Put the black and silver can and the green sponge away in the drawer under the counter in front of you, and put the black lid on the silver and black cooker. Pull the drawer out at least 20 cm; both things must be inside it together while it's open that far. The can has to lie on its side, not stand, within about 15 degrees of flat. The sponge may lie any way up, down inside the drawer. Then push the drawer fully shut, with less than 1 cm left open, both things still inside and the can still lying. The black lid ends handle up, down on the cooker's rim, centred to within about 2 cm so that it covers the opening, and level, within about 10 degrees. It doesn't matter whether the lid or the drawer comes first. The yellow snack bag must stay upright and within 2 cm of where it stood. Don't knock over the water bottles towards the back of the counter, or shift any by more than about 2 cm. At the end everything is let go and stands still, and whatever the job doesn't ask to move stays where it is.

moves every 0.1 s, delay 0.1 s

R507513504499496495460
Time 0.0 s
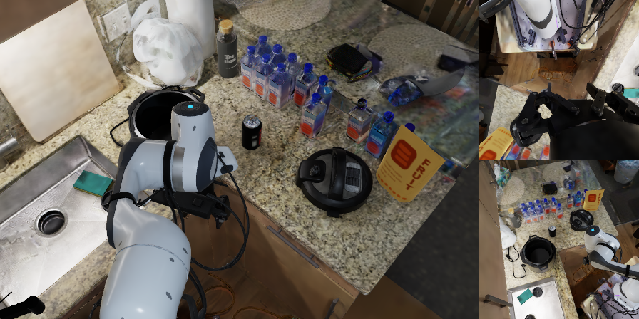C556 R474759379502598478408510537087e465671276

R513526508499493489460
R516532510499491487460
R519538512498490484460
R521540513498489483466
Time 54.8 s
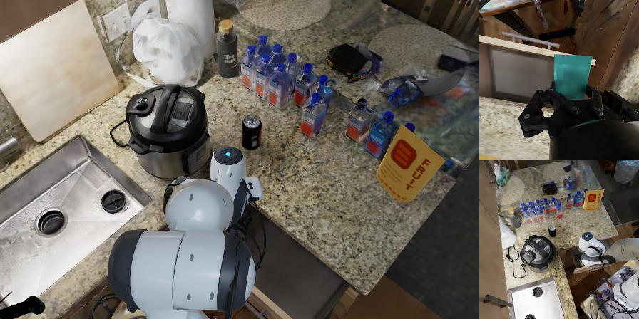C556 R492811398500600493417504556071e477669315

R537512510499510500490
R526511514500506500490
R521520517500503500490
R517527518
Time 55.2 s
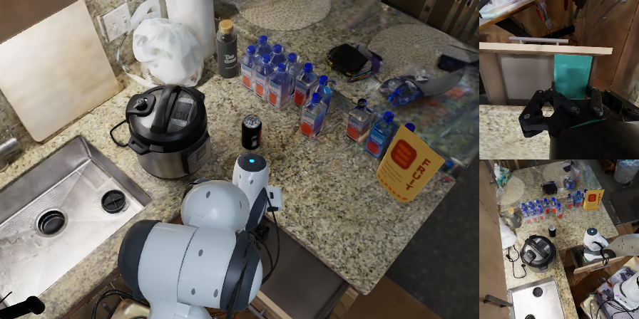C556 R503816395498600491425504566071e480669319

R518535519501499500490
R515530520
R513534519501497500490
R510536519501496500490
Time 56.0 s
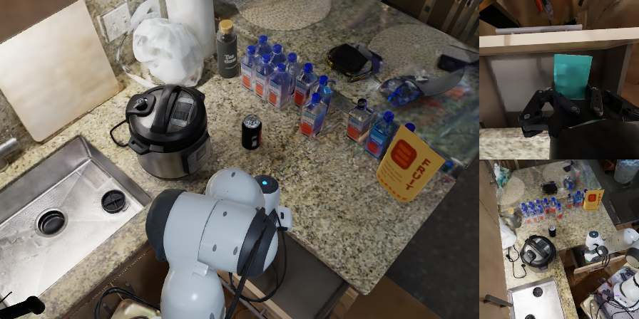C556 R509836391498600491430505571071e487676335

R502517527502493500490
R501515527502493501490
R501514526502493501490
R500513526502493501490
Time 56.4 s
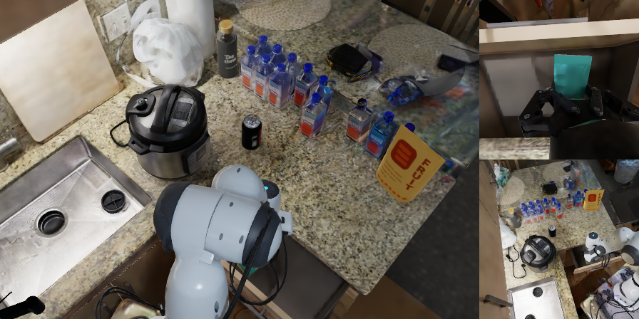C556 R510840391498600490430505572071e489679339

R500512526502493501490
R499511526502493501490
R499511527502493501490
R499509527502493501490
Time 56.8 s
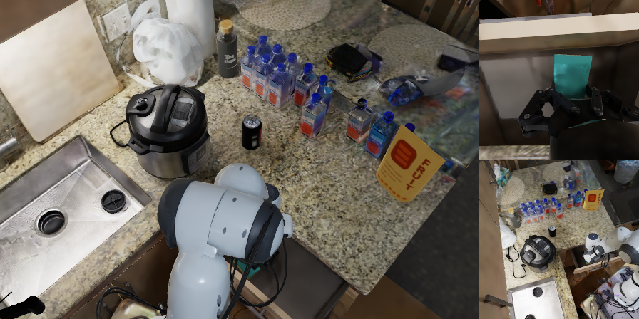C556 R510844391498600490430506572071e490680342

R499507527502493501490
R499504527502493501490
R498503527502493501490
R498501527502493501490
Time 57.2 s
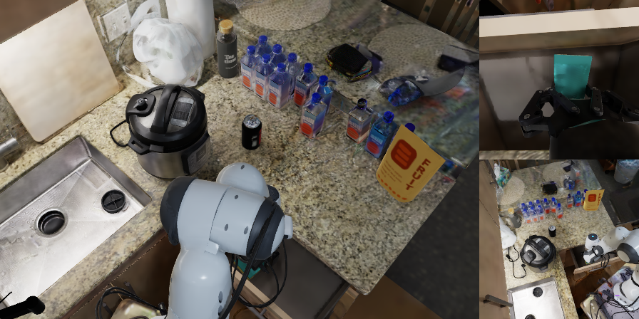C556 R510845391498600490430506572071e490682344

R498501526502493501490
R498501524502494501490
R498501518501496501490
R500500511
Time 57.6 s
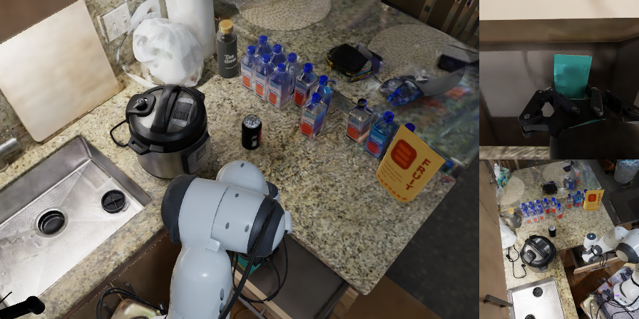C556 R510845396498600492427504568071e491683345

R501499504
hold
R500498497
R499498497
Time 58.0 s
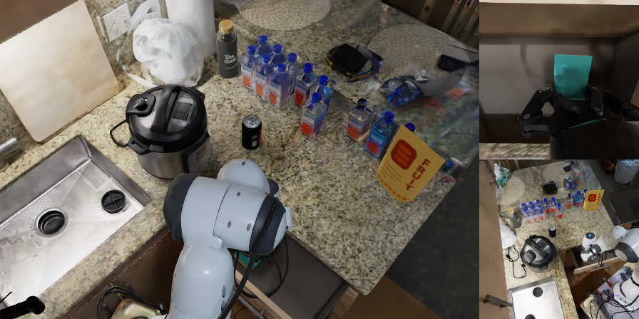C556 R510846398498600492426504567071e491684346

R499498497
R499498498
R499498498
R499498499
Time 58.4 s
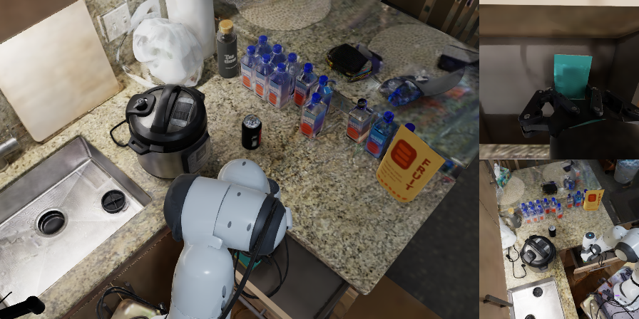C556 R510846398498600492426504567071e491684346

R499498499
R499498499
R499498499
R499498499500500500516
R499498499500500500516
R500498499500500500516
R500498499500500500510
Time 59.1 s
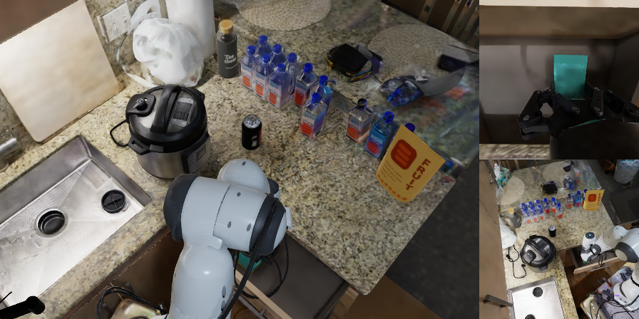C556 R510846398498600492426504567086e491683346

hold
hold
hold
hold
hold
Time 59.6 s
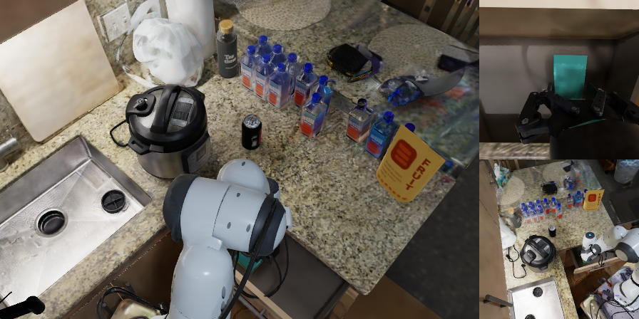C556 R510845398498600492426504567087e491683346

hold
hold
R500488500
R499476501
R499465501
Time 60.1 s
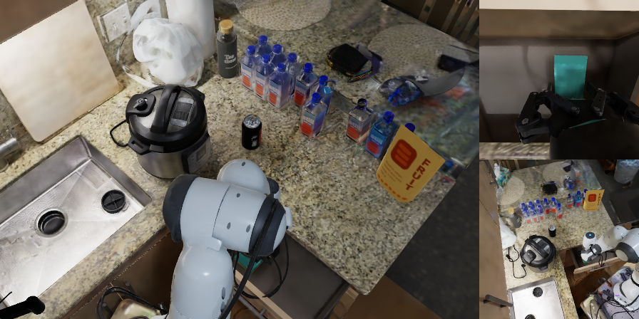C556 R510844398497600491426504567087e490682343

R498458500
R497447508504496499500
R495439516507492499500
R494439524511486499500
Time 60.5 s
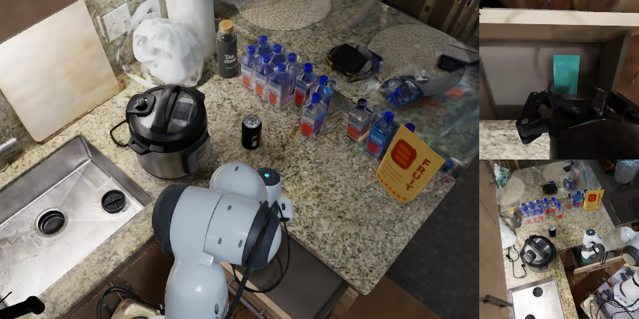C556 R510830401498600494425502566087e487676334

R494442529514482499500
R495452532516479500500
R497461533516478500500
R500469536517478500500
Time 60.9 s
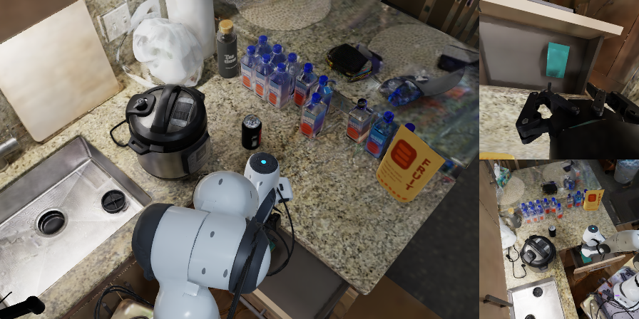C556 R508814410498600508413494550087e482671324

R502475539518478500500
R505479544519478499500
R507481548519478499500
R509482551519478498500
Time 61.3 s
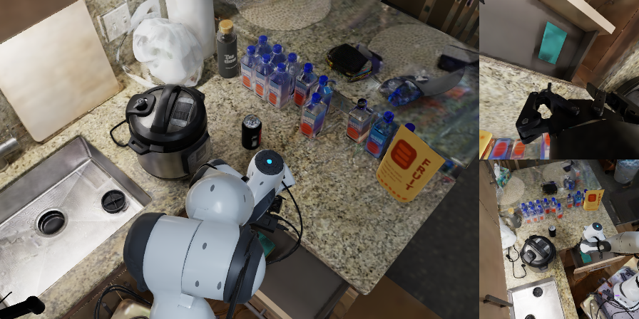C556 R507806419493597524405486528087e481670320

R510483553519478498500
R511486555519478498500
R512489556519479498500
R513491557518479498500
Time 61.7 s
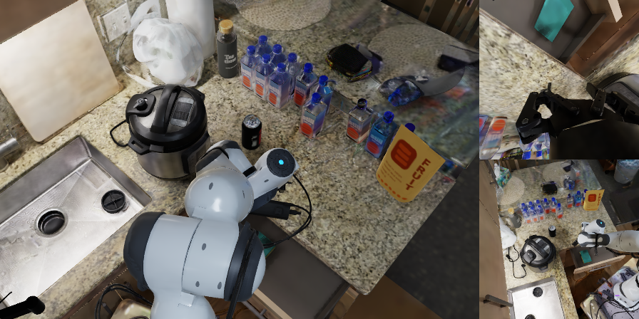C556 R508798431486590540401484503087e481670322

R512493558517478499500
R512493558517478500500
R512493559518478500500
R513493559518478500500
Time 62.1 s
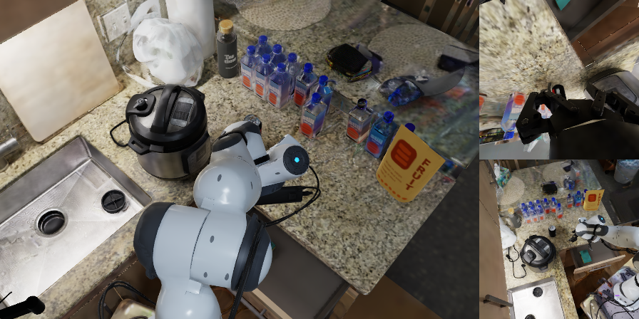C556 R510793444476583551403486478087e485672327

R512494558518479500500
R511499546513485500500
R510501543512487500500
R508502539511488500500
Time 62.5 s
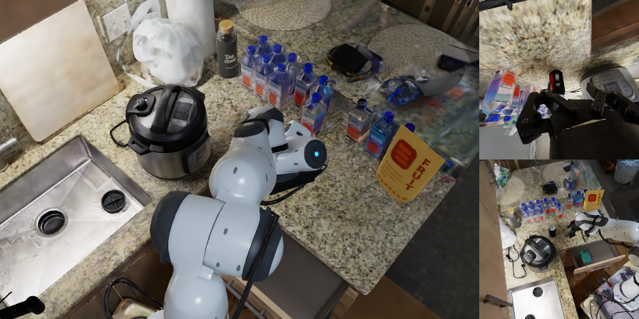C556 R512789455466575557409491459087e489675333

R507501538511488500500
R508503533509491500500
R509504530508493501500
R508505527507494501500
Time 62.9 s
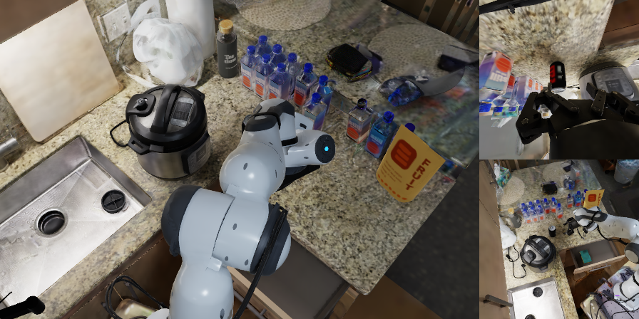C556 R512786462460570559415495448087e493678336

R507506525506495501500
R507506524506495501500
R506507523506495501500
R507507522505496501500
